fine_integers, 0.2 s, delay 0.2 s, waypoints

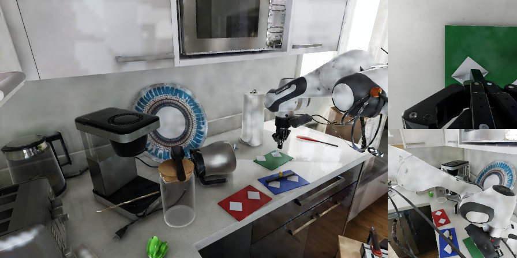R 433 -533 58, -1 1 -100, 38 93 0, 0. Camera 281 533 576, 49 -78 -38, -85 -52 -3
43250,-53278,5828,-6037,-30743,-81,3

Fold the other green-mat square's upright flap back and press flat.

45420,-54037,4396,-6104,-30774,-2,0
